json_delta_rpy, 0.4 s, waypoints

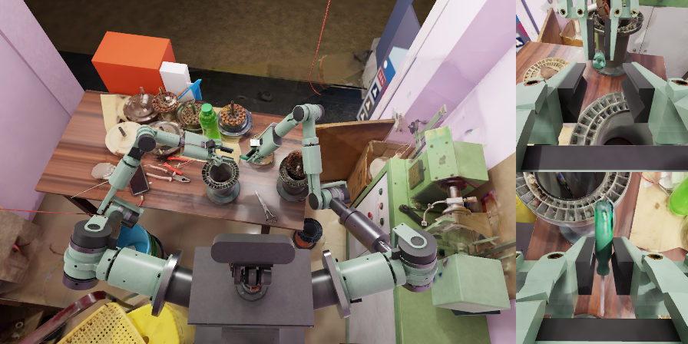R 498 18 216, -2 50 -86, 100 6 1, 14. L 487 98 248, 5 -86 -51, -100 -6 -1, 31. Camera -153 3 1345, 46 -1 -89, 1 -100 2

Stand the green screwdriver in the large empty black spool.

{"right": {"position": {"x": -1.3, "y": 0.0, "z": 0.1}, "rotation": {"roll": 0.0, "pitch": 0.1, "yaw": 0.2}, "grip": 0.00}, "left": {"position": {"x": 1.5, "y": -5.8, "z": -3.8}, "rotation": {"roll": -0.1, "pitch": 0.5, "yaw": 0.0}, "grip": 0.44}}
